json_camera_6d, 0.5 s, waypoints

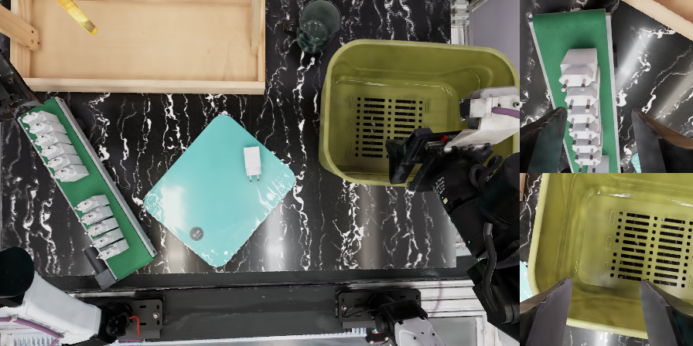R 236 -48 469, -10 -77 63, 99 -10 4, 57. L -441 -126 557, -19 -25 95, 89 -45 6, 55. Camera 741, 4 -1 -100
{"right": {"position": [0.236, -0.048, 0.469], "rotation": [-0.031, -0.632, -0.774, 0.994, -0.101, 0.042], "gripper": 0.057}, "left": {"position": [-0.441, -0.126, 0.557], "rotation": [-0.417, -0.857, -0.302, 0.890, -0.453, 0.056], "gripper": 0.055}}

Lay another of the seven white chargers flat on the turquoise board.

{"right": {"position": [0.235, -0.048, 0.469], "rotation": [-0.033, -0.635, -0.772, 0.994, -0.100, 0.040], "gripper": 0.056}, "left": {"position": [-0.464, -0.120, 0.569], "rotation": [-0.452, -0.859, -0.242, 0.881, -0.472, 0.027], "gripper": 0.056}}
